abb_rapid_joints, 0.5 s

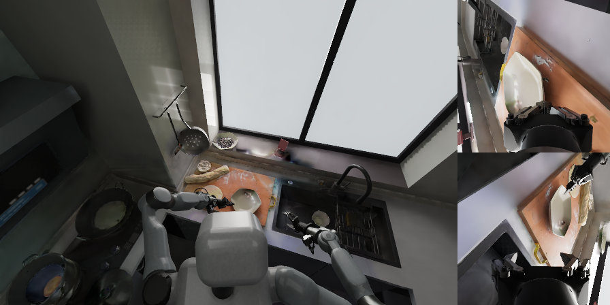R joints 44 -30 -101 115 -32 27 -16, 378 -375 327, 66 41 -63, 53 34 77, 88. L joints 147 73 -63 -78 2 -13 -16, 536 -63 244, 19 -75 -64, -17 62 -77, 3. Camera -100 -38 1499, 67 -1 -74, -5 -100 -3
T_ROB_R: MoveAbsJ [44.1,-30.0,-101.3,114.7,-31.8,26.6,-16.2], vmax, fine, tool0;
T_ROB_R: g_MoveTo 88.4;
T_ROB_L: MoveAbsJ [147.3,73.0,-63.4,-78.2,1.8,-13.4,-15.6], vmax, fine, tool0;
T_ROB_L: g_MoveTo 3.4;

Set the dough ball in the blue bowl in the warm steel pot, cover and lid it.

T_ROB_R: g_MoveTo 89.1;
T_ROB_L: MoveAbsJ [134.3,65.4,-62.6,-89.8,1.0,-15.9,-12.3], vmax, fine, tool0;
T_ROB_L: g_MoveTo 0.0;
